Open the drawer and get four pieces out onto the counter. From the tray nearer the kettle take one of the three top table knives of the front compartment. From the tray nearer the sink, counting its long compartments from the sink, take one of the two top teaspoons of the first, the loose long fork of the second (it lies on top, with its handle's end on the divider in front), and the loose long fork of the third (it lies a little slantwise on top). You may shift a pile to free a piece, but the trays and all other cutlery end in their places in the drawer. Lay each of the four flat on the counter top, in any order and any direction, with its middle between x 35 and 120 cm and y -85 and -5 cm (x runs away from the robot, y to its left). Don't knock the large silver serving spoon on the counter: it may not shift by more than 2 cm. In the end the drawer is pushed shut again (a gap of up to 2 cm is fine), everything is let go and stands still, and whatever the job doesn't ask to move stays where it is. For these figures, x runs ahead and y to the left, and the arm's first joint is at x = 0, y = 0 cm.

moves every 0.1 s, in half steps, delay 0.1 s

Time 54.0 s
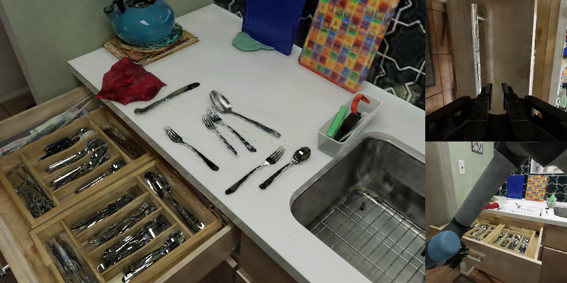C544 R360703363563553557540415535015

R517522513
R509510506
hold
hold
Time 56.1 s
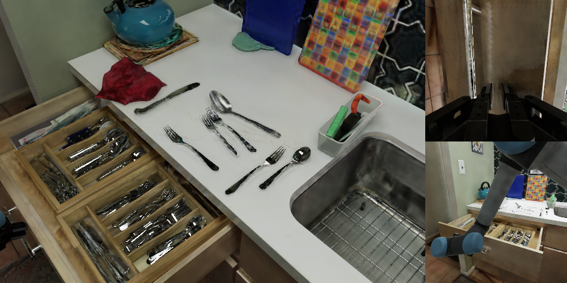C544 R384706385563553557539415535015

R581494575
R580496573
R582498572
R582500572
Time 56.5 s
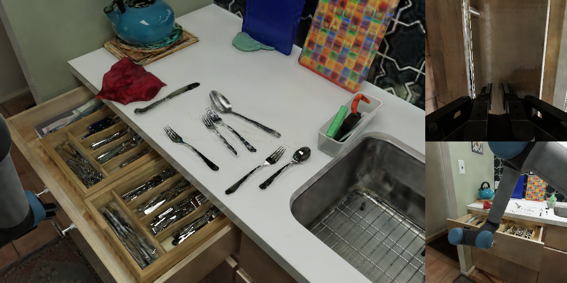C544 R399705398563553557540415535015

R583500571
R582500572
R582500569
R581502570
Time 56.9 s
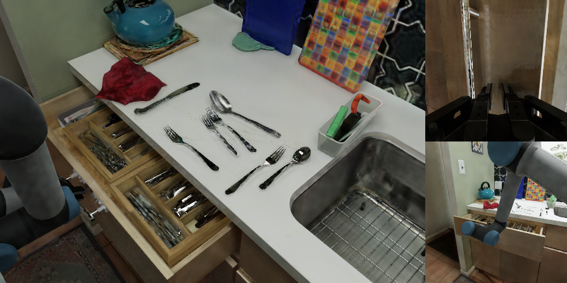C544 R414705412563553557540415535015

R582502569
R579502569
R576502566
R567502560
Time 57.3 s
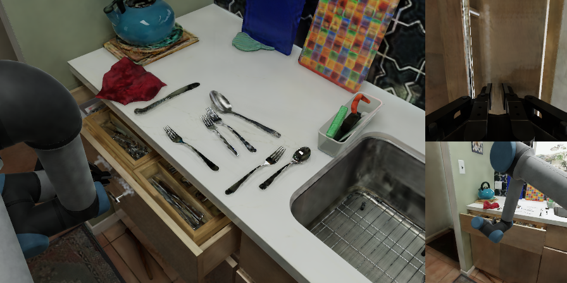C544 R428705424563553557540415535015

R562502556
R556500550
R551500546
R543500539
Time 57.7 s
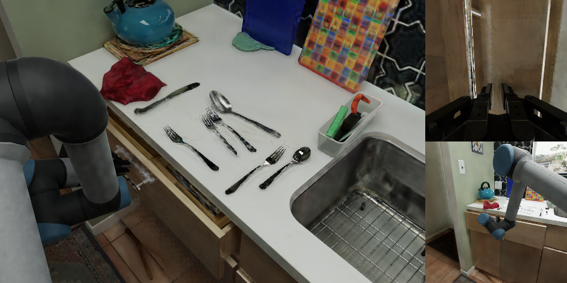C544 R439705434563553557540415535015

R538502535
R530502531
R527502525
R519500519
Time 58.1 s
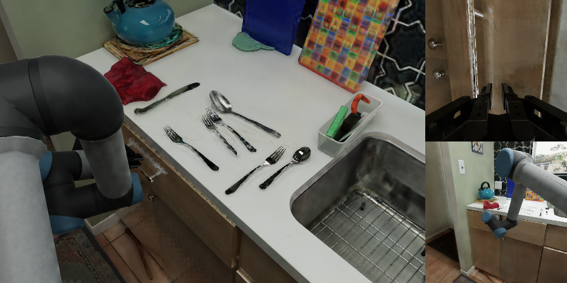C544 R445705439563553557540415535015

R516500514
R508500509
R503502505
hold
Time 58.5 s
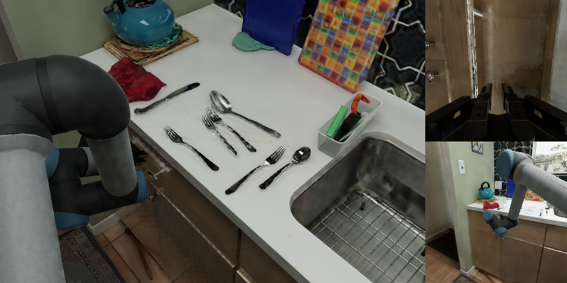C544 R448705441563553557540415535015

hold
hold
R482494485500500500528
R462488469500502500528
R436474460491500508527
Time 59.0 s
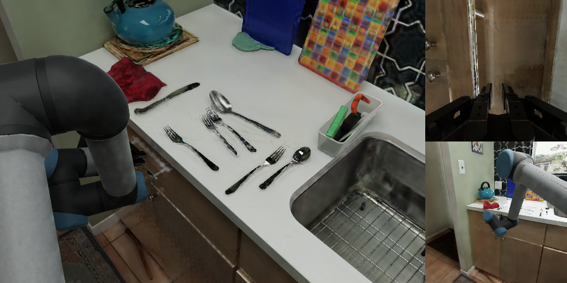C544 R445705439563553556540415535027

R421466464484500517516
R417456476478500525500
R423456486479500527500
R442462493481500523500
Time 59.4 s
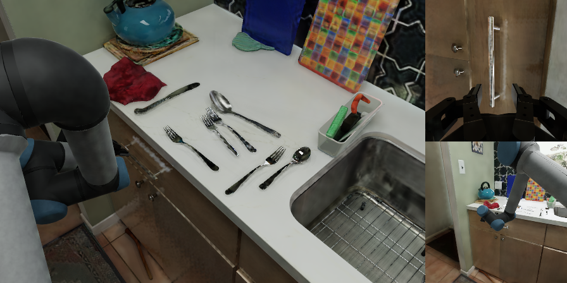C544 R431699434556567548550426545043

R455470495485500518500
R476482498494500509500
R487486501
R496492500
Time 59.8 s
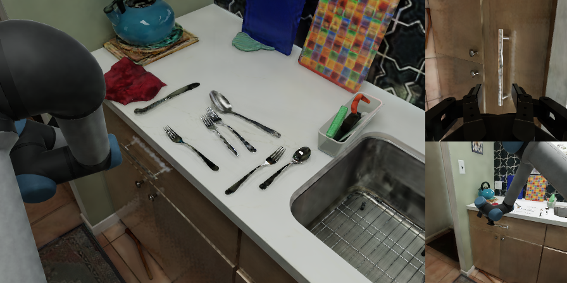C544 R426696433550574544555433550043

R496494500
R496496500
R496494500
R497496499
hold
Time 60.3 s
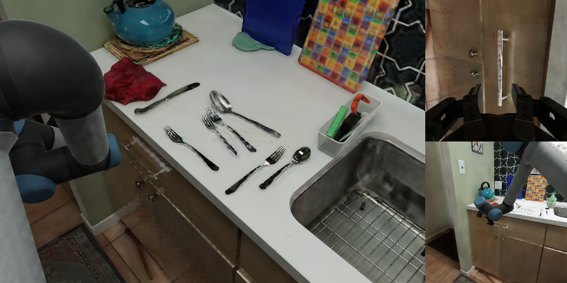C544 R425695433550574544555433549043

hold
hold
hold
hold
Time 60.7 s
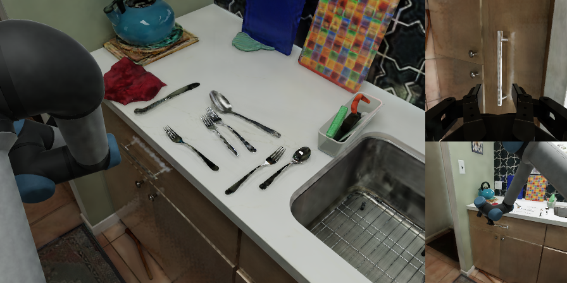C544 R425695433550574544555433549043

hold
hold
hold
hold
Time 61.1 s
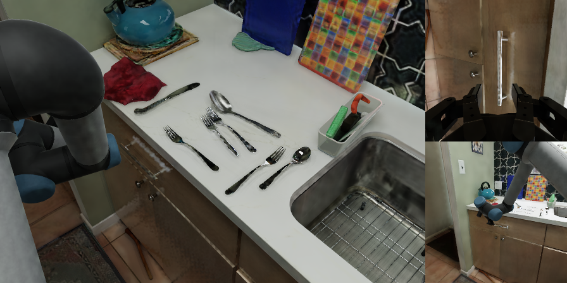C544 R425695433550574544555433549043

hold
hold
hold
hold
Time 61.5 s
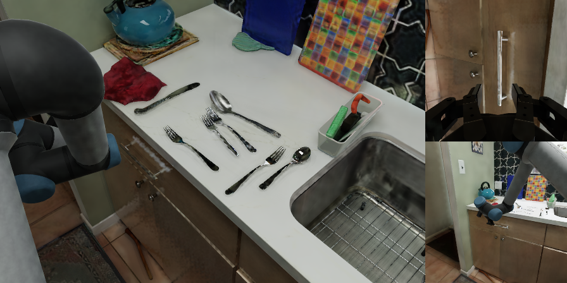C544 R425695433550574544555433549043

done
